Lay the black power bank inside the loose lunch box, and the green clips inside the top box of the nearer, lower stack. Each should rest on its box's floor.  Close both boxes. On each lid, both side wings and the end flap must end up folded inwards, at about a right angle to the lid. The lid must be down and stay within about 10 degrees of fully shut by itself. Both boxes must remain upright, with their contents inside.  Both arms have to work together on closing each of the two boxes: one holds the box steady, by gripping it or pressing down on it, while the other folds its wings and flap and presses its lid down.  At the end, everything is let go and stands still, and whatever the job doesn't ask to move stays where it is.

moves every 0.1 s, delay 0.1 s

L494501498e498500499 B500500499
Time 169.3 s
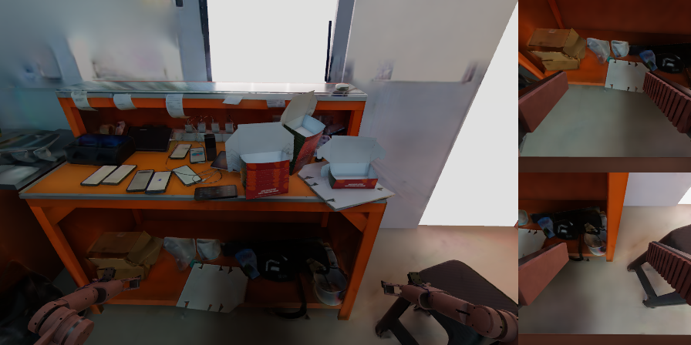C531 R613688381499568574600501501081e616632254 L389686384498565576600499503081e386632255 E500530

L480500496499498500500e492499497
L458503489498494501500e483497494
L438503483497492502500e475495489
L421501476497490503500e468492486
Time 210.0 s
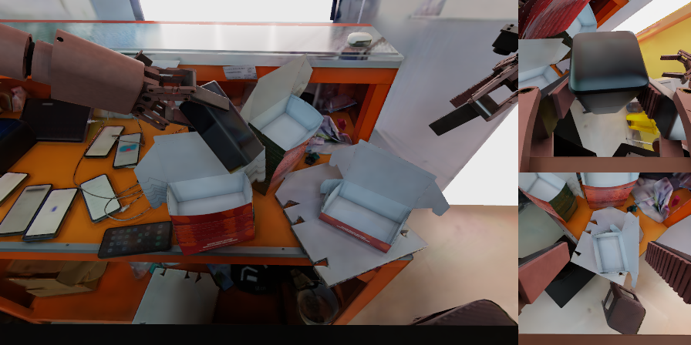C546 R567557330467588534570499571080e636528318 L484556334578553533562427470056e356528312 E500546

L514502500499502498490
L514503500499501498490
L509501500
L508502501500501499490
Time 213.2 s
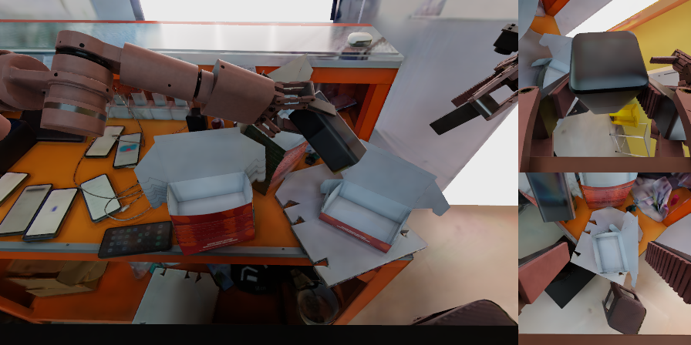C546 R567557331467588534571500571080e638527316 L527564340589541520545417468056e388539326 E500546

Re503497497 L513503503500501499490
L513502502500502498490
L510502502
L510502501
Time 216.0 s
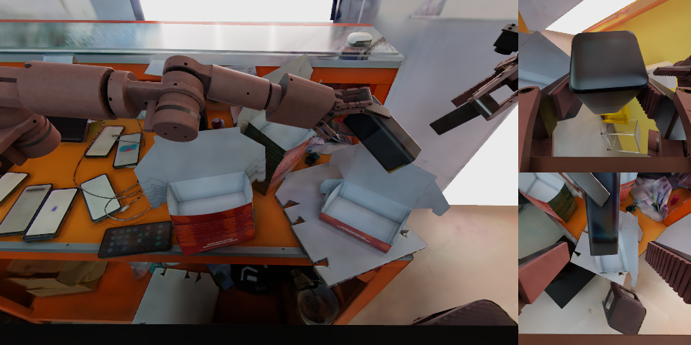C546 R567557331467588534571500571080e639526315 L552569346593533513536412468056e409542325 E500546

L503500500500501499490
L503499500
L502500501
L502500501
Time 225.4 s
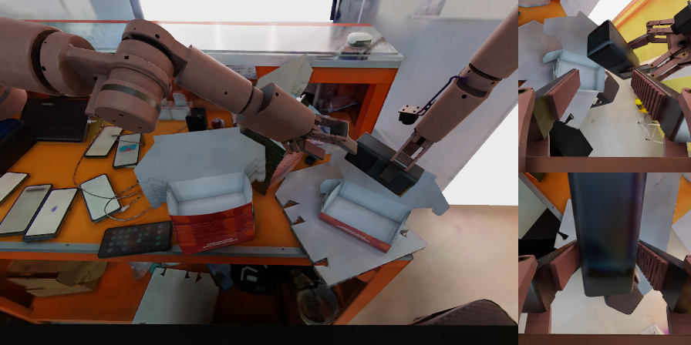C546 R564590336487598512568500573056e628542324 L536578336577561517561436453059e406526321 E500546

R503513497495498495490 L496511494504501507495
R502514498495499495490 L497510495504500507495
R503514498495499495490 L497510495503500507500
R503513498495499495490 L497509494503501507500
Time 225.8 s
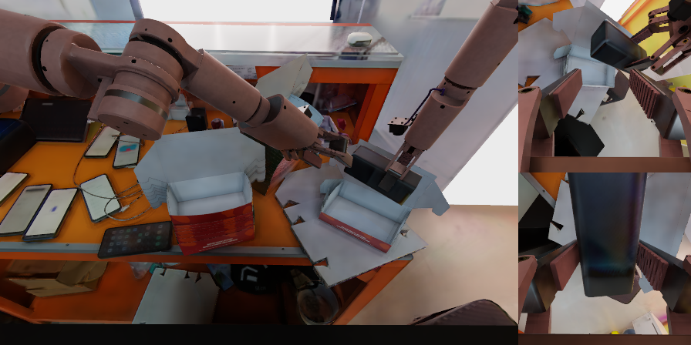C546 R565596335495600505567500574056e624544325 L534583333570568520567446449055e410522319 E500546

R502510499496499496490 L498507496503501505500
R501511499 L499506497503500504495
R502513500 L498507496502500505495
R502513501 L498507496502501506500
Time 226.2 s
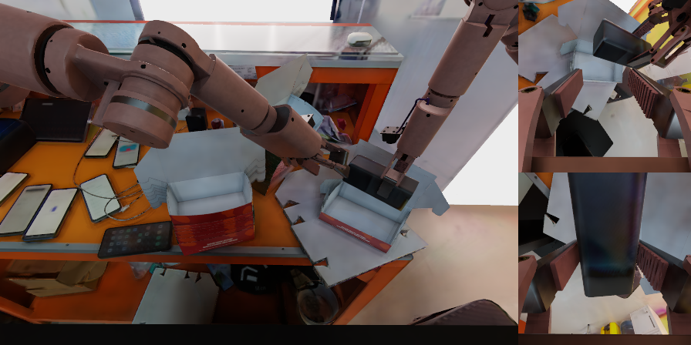C546 R566601335499600500566500575056e622546326 L533586331564573523571454447052e415520317 E500546

R502514501 L498508496503500505500
R502514501 L498508495503500505500
R503513501 L497507496502501505500
R502513501 L498506497502501505494
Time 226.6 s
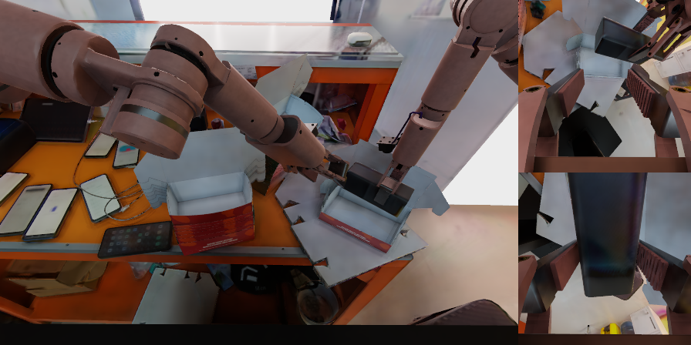C546 R566607335499600500566500575056e624550326 L532590330559577525574462445051e419518315 E500546

R502513501 L498506497503500505494
R502512501 L499506496502500504500
R502511501 L498506497502500503500
R502510501 L498505498502500503500
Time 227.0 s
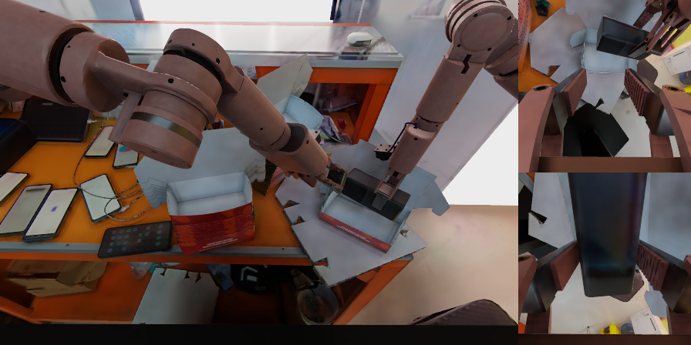C546 R567612336499600500566500575056e625553325 L531592328553580527576468443045e423517312 E500546

R501509501 L498504498501501504500
R501508501 L499504497501500503500
R501507501 L499504498502500502500
R501506501 L499504499
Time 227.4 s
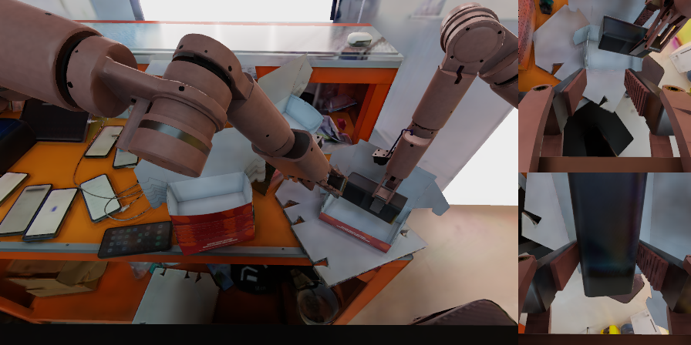C546 R567616337499600500566500575056e626555325 L531594327550582529577473443045e425516311 E500546

R501505500 L499503499501500502500
R501503500 L499503499501500503495
L499504498501500503495
L499504498501500503500
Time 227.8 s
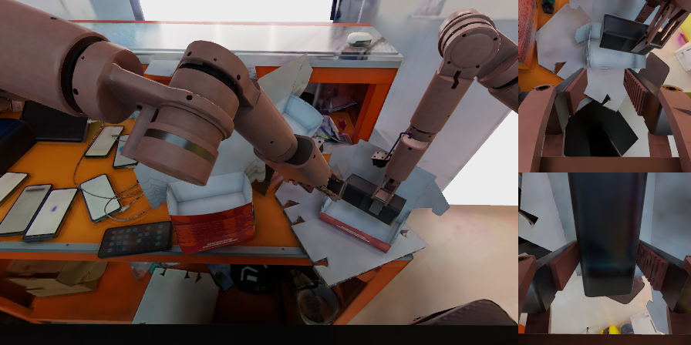C546 R568618337499600500566500575056e627556325 L530595327547583530578477442042e427516309 E500546

L499503498
L499503498501500502500
L499503499
L499503499501500502500
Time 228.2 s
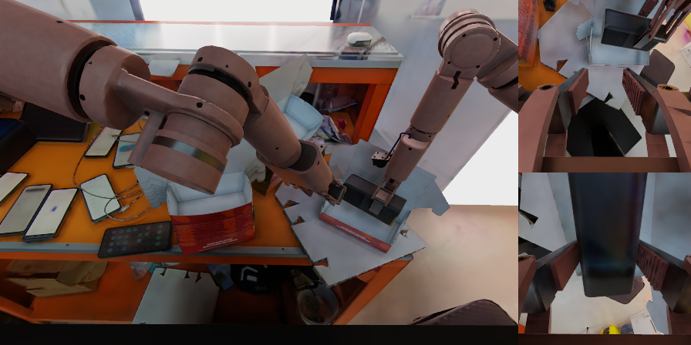C546 R568618337499600500566500575056e627556325 L530597326544584531578481441041e429516308 E500546

L499503499
L500502499501500501500
L499502499501500502500
L499502499
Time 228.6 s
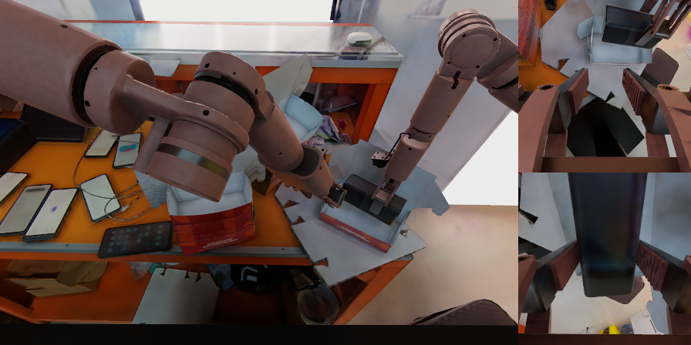C546 R568618337499600500566500575056e627556325 L529598325542585532579483441041e431516307 E500546

L500502499501501501500
L499502499
L499503499501500502500
L499502500
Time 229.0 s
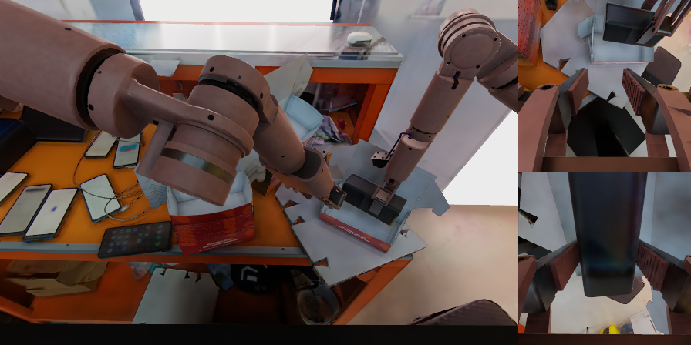C546 R568618337499600500566500575056e627556325 L529599325541585533579485440041e432516306 E500546

L499502499501500501500
L499502500501500502500
L500502500
hold
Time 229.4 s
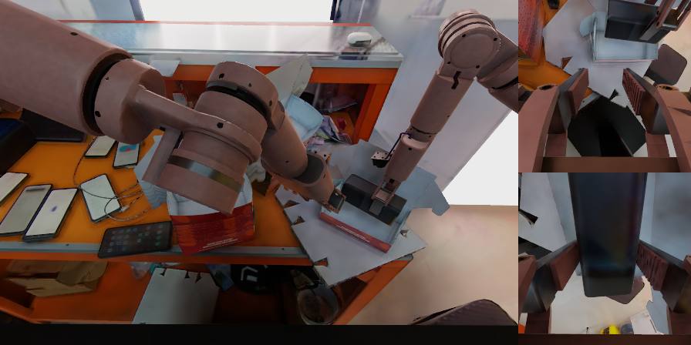C546 R568618337499600500566500575056e627556325 L529599324539586534579488440041e433516305 E500546

hold
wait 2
R500506501
R501510501500500499490
R502511501
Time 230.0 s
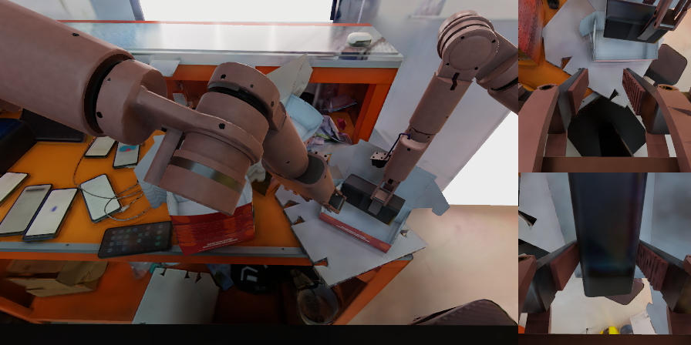C546 R568619337500600500566500575056e627556324 L529600324539586534579488440041e434516305 E500546

R501509501
R500508500
R500508500
R501508500
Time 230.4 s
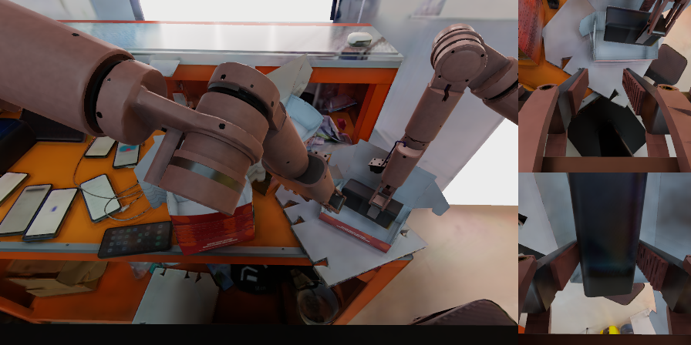C546 R568623337500600500566500575056e627558324 L529600324539586534579488440041e434516305 E500546

R501507501
R500506500
R500505500
R500504500
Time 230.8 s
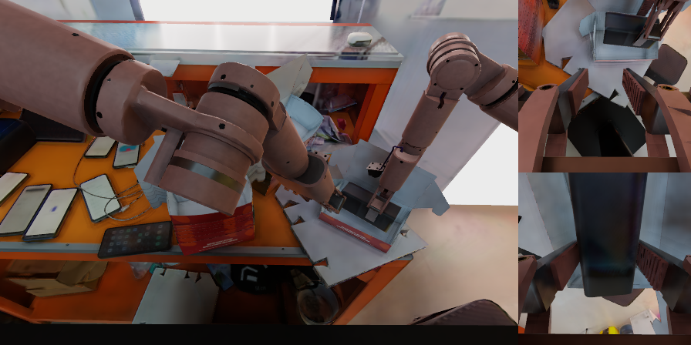C546 R568626338500600500566500575056e628560324 L529600324539586534579488440041e434516305 E500546

R500504500
R500504500
R500504500
R500503500
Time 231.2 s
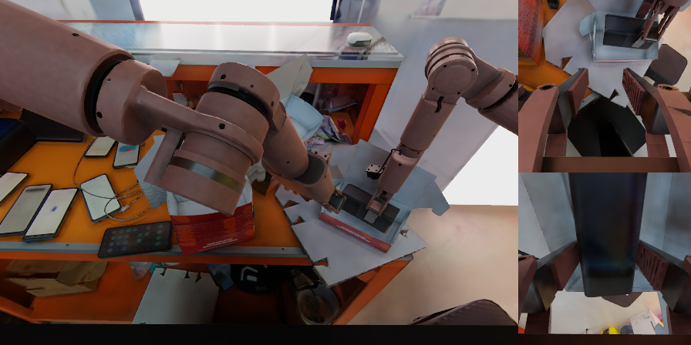C546 R568628338500600500566500575056e628561324 L529600324539586534579488440041e434516305 E500546

R500503500
R500503500
R500502500
R500502500
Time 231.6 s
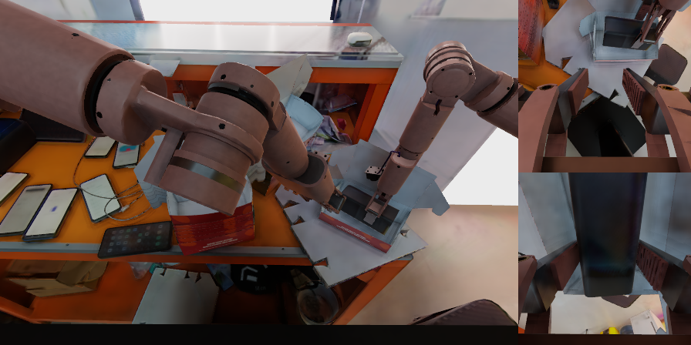C546 R568629338500600500566500575056e628561323 L529600324539586534579488440041e434516305 E500546

R500503500
R500503500
R500502500
R500502500
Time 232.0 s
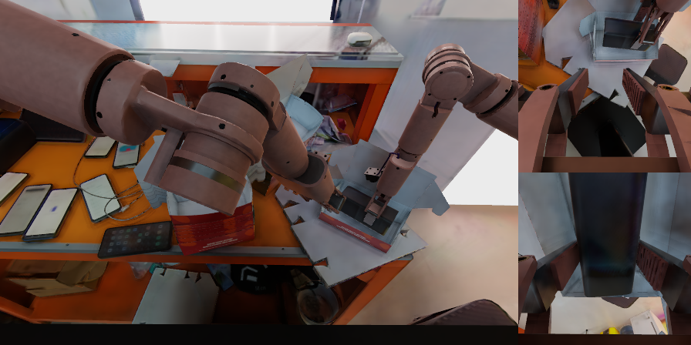C546 R568630338500600500566500575056e628562323 L529600324539586534579488440041e434516305 E500546

R500502500
R500503499
R500503499
R500502500
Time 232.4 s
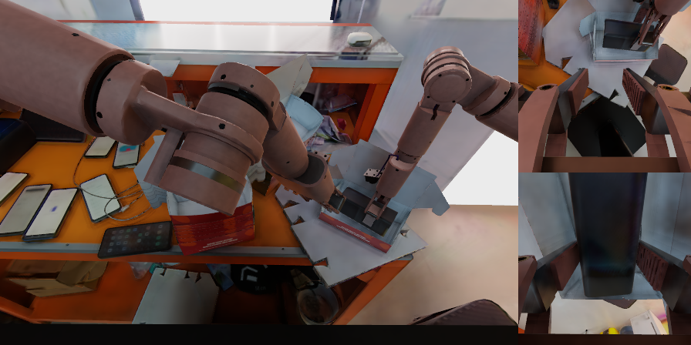C546 R568631338500600500566500575056e628562323 L529600324539586534579488440041e434516305 E500546

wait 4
R500501500
R500502500
R500502500
R500503500
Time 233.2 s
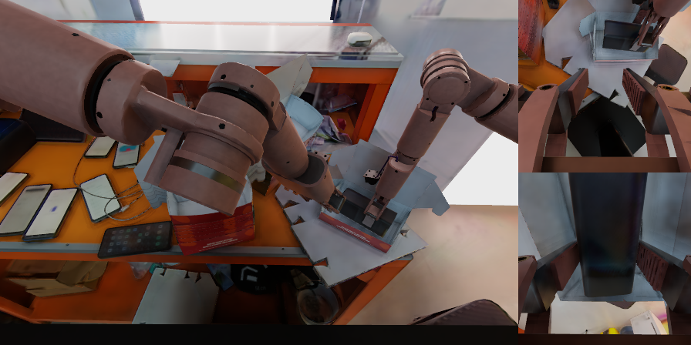C546 R568632338500600500566500575056e629563323 L529600324539586534579488440041e434516305 E500546

R500503500
R500502500
R500502500
R500503500
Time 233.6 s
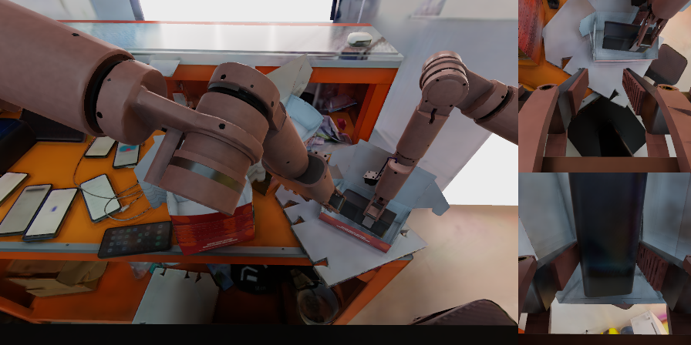C546 R569633338500600500566500575056e629563323 L529600324539586534579488440041e434516305 E500546

R500503500
R500502500
R500502500
R500503500
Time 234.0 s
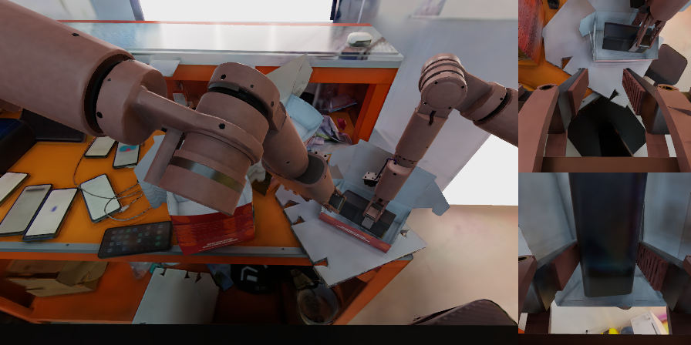C546 R569634338500600500566500575056e629564323 L529600324539586534579488440041e434516305 E500546

R500503500
R500502500
R500502500
R500503500
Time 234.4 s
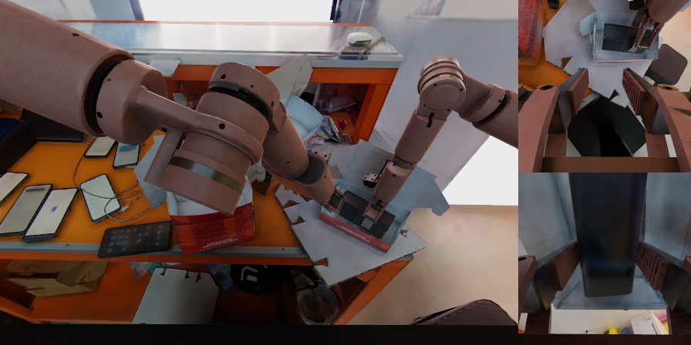C546 R569635338500600500566500575056e629564323 L529600324539586534579488440041e434516305 E500546

R500503500
R500502500
R500502500
R500503500
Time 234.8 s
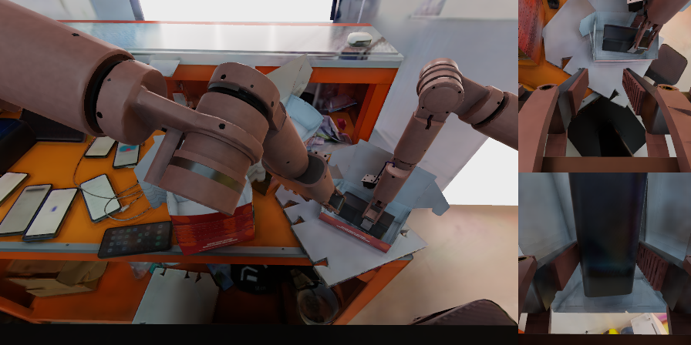C546 R569636338500600500566500575056e629565323 L529600324539586534579488440041e434516305 E500546

R500503500
R500502500
R500502500
R500503500
R500503500
R500500500
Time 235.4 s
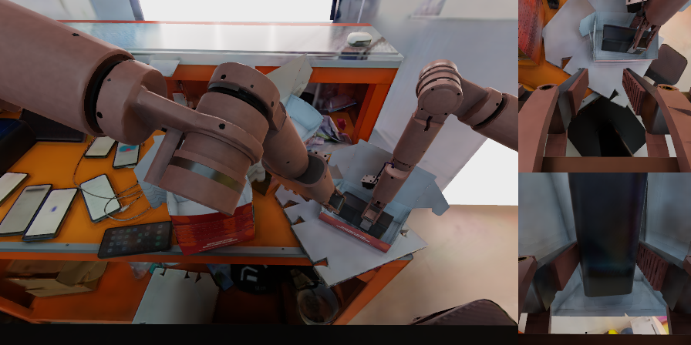C546 R568637338500600501566499575056e629565322 L529600324539586534579488440041e434516305 E500546

R500500500
hold
R500500499
hold
R500500500500500500514
hold
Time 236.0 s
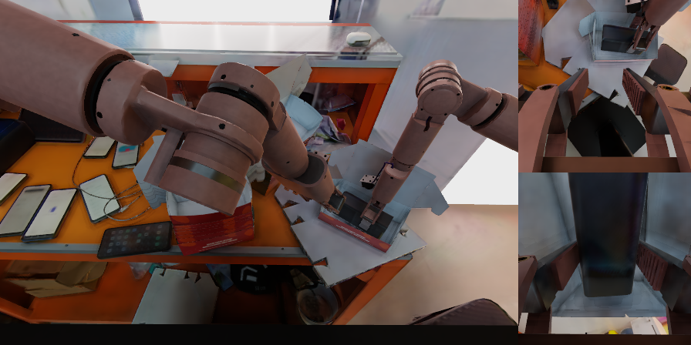C546 R568637338500600501566500575056e629565323 L529600324539586534579488440041e434516305 E500546

hold
R500500500500500500494
R500500500500500500491
R500500500500500500494
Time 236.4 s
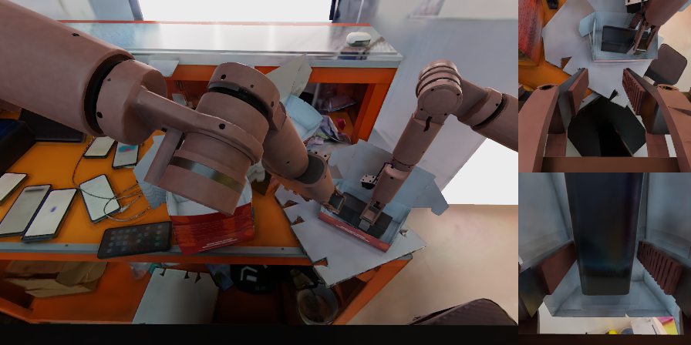C546 R568637338500600501566500575063e629565323 L529600324539586534579488440041e434516305 E500546

hold
hold
hold
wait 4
R500494500 L503504501500500500486
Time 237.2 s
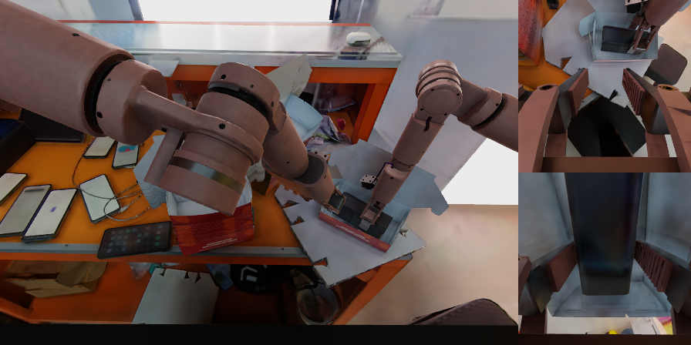C546 R568637338500600501566500575060e629565323 L529600324539586534579488440041e434516305 E500546

R500488500 L506508503500500500486
R500486501 L507510504500500500492
R500486501 L507510504
R500487500 L507509504
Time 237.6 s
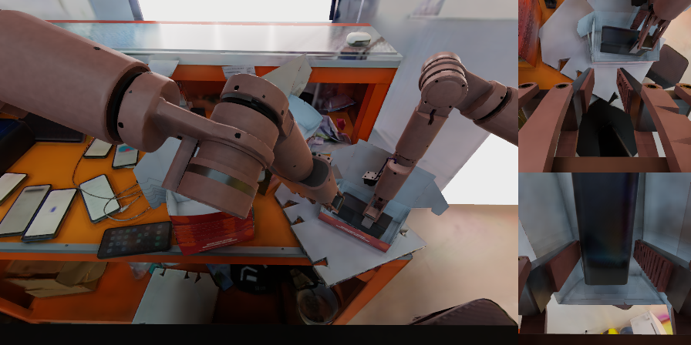C546 R568632338500600500565500576060e628563323 L531603326538586534579488440027e436518305 E500546

R500486500 L507509504
R500486500 L507510504
R500490501 L505508503
R500490499501500500494 L505508503500500500486
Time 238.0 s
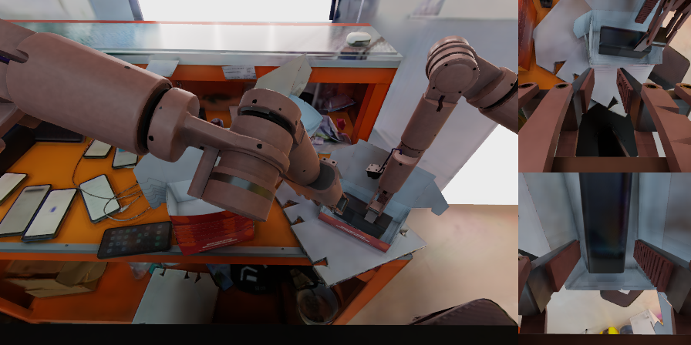C546 R568627338500600500565500576060e628560324 L534606328538586534579488440027e439522305 E500546

R500488497501500501494 L507509504500500500486
R500487498501499501495 L507509504500500501492
R500487498 L507510503
R500487498501500501500 L507510503
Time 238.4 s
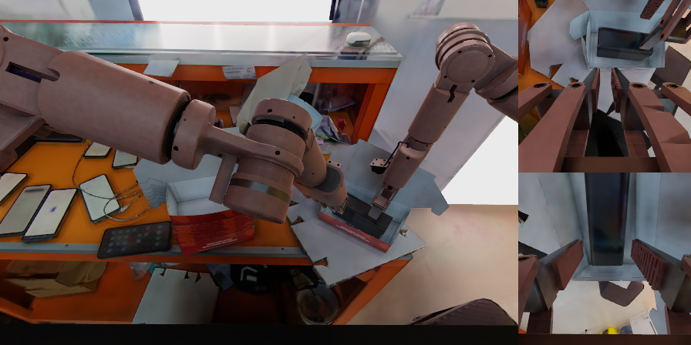C546 R568622337500600501565499576055e628557324 L537610329538586535579489440013e442525304 E500546

R500486497 L507510504
R500486497502500501500 L507510504
R500491499 L505507502
R501491498501500500490 L505507503500500500486
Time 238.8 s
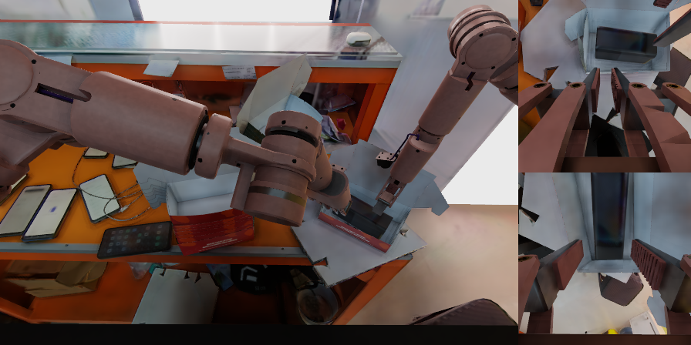C546 R568616335498600503565499576054e629555324 L540614331538586535579489440013e445530303 E500546

R500488496502500501490e500498500 L507509504500500500486
R500487496502499502494 L507511504
R501487496502499501500 L508511504
R501488496502500501500 L508510504
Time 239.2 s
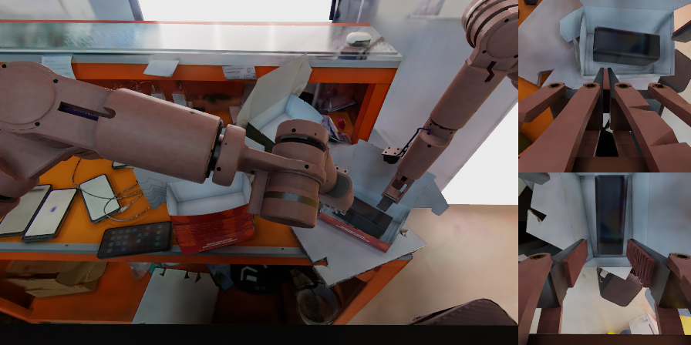C546 R569611334496600506565498576045e629553324 L543617333538586535579489440000e448534302 E500546

R500487496502500501500 L507510503
R501487496502500501500 L507510504
R502488497503499502495 L504506502
R504488497505499503495
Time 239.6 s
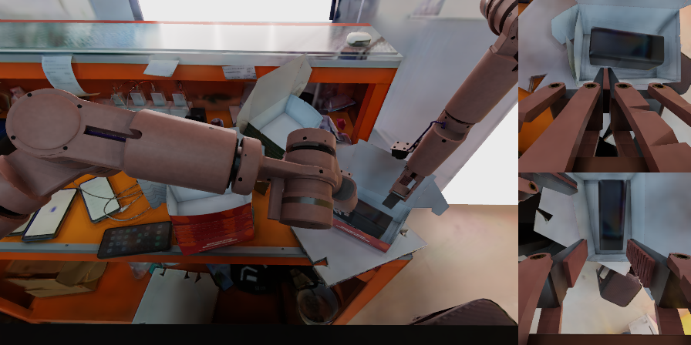C546 R569605332495599509564497576044e631550323 L546621335538586535579489440000e451538300 E500546

R505488496505499503500
R505488497505499503500
R503490498504500502500
R507493498506499504500
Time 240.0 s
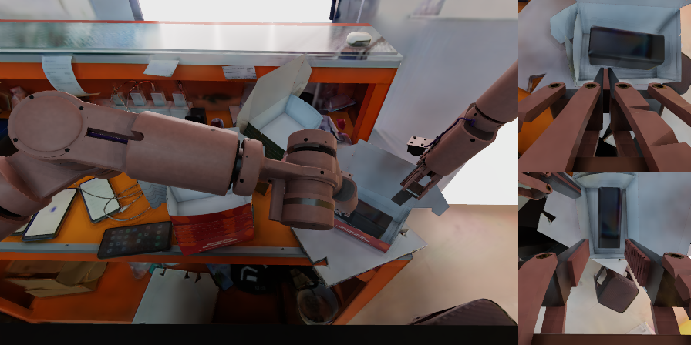C546 R571600330490598516564494577041e637547321 L546621335538586535579489440000e451539299 E500546

R510493498509498506500
R513493499510499506500
R508496500506500503500
R510497501506500503500e518499487
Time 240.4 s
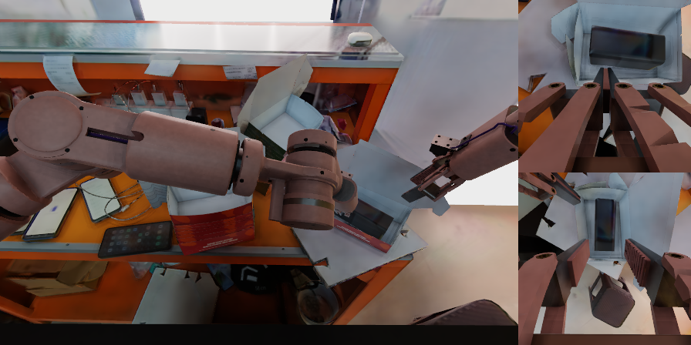C546 R574597330482594527563490577041e648544314 L546621335538586535579489440000e451539299 E500546

R511495499509498505500
R514496499510499505500
R514496500510499506500
R515496500509499506500
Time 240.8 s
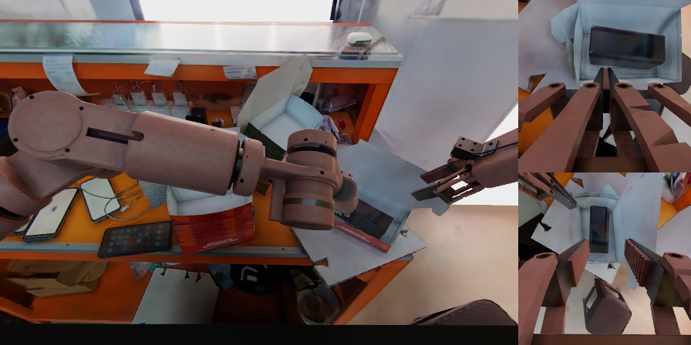C546 R578595329473588539562485577041e660541302 L546621335538586535579489440000e451539299 E500546

R517495500509500505500
R518496500510500505500
R518496499510500505500
R520497499509502505500e504482411
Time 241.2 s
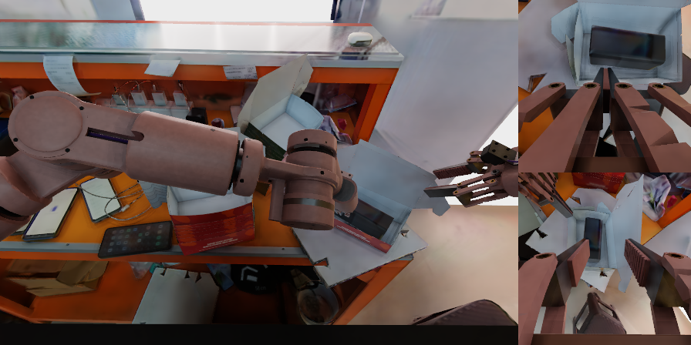C546 R583592329463578551560479577041e675530270 L546621335538586535579489440000e451539299 E500546

R512499499505502503500e500498454
R509497500505501503500
R509496500507498505500
R511498499507500505500
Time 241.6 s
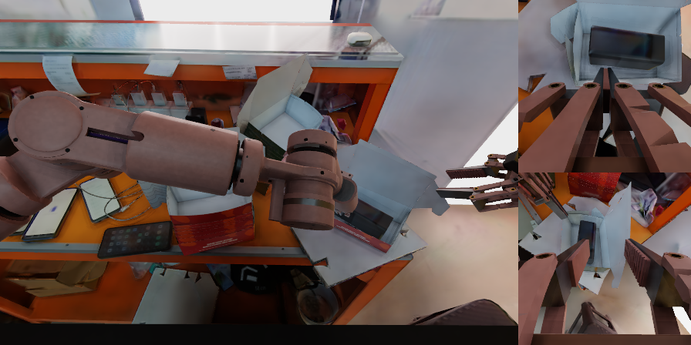C546 R587591329458570558561474575041e675527243 L546621335538586535579489440000e451539299 E500546

R510497500506501504500
R508498500507500505500
R507499502508499506500
R507501501507499506500
